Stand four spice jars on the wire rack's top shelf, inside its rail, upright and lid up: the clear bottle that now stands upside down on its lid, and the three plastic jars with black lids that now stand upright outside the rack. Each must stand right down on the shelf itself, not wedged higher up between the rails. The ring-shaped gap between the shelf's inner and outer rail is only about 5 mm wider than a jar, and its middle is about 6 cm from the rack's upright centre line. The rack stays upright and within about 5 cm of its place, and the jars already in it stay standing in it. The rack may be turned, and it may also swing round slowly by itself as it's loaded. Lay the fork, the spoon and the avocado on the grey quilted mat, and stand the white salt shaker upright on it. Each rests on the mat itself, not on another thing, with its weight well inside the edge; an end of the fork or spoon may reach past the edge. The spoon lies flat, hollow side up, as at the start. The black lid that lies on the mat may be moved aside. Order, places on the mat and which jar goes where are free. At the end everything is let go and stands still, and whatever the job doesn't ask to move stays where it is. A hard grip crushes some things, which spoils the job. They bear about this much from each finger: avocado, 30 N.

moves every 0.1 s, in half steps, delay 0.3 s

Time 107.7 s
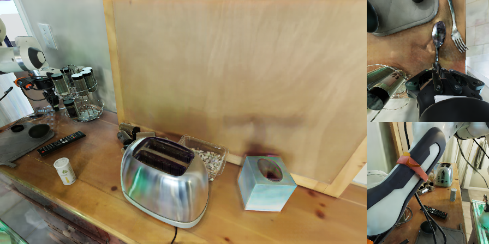C535 R338631462509599493420511560010e361514361

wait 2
R500480498
R500458498
R499442486
R497430473
R494434442500496502490
R491444413
R492460405
R495466389499496504490
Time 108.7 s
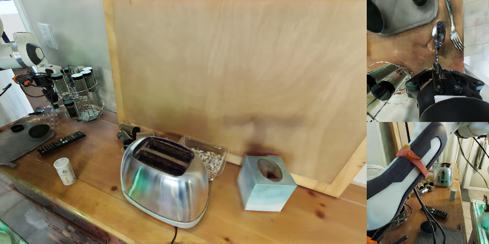C535 R338624461510599494420512559010e361511358

R496468386501496506490e497426400
R495468379503496507490
R497474404503496507490
R497472404503494507490
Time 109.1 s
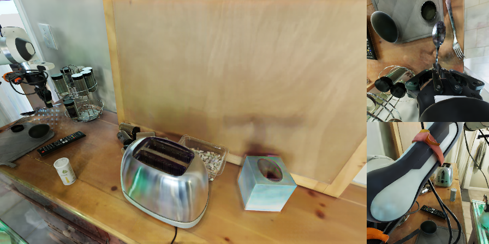C535 R337621450512599493419514557010e361505351

R495472400503494507490
R493472391505494509490
R493476411505494507490
R492474407505494507490
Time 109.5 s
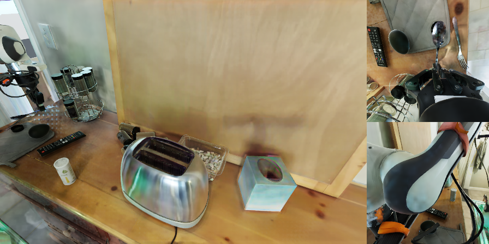C535 R337618438512599492419515557010e360499341

R493474401505492507490
R491474393505492507490
R495480414505494507490
R496480410505494507490
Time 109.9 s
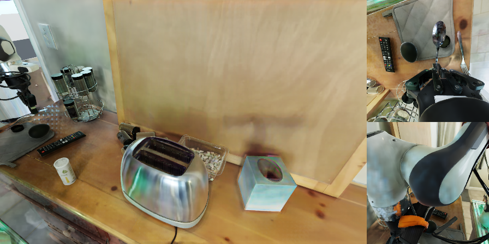C535 R336615426512599492418514555010e359493330

R495482404505492507490
R495484393505492507490
R494510406507492505490
R497534424507494505490
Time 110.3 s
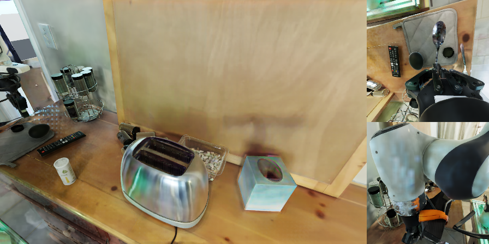C535 R335612414511599491417514553010e358490319

R499538447507496505490
R502548468505498507490
R499546482505498507490
R498538487503500507490
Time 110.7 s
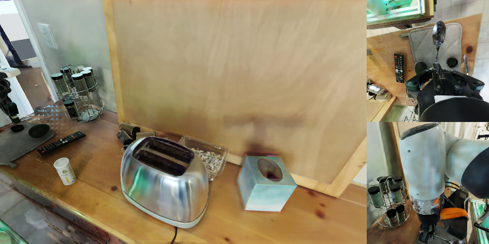C535 R335615405512599493415514551010e357489313

R497538491503500505490
R497536495
R499536496
R499532496
